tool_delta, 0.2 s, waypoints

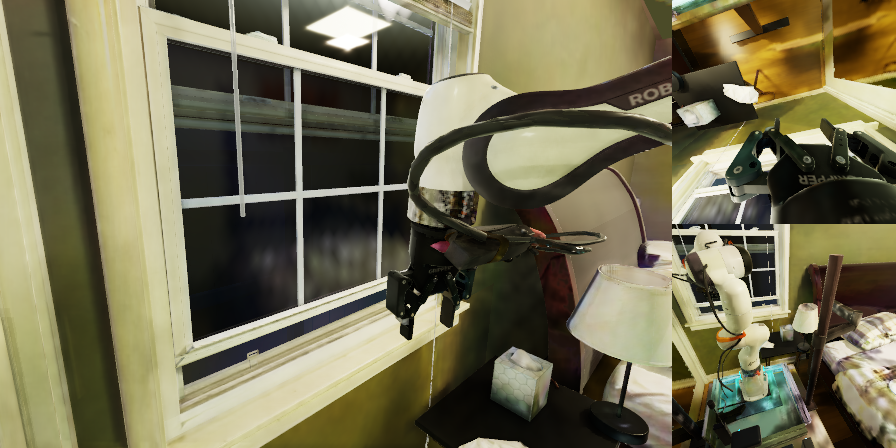R 138 248 447, -3 100 8, -90 1 -44, 69. Camera 684, 0 20 98, 100 -1 0

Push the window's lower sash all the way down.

R463490425497480495475
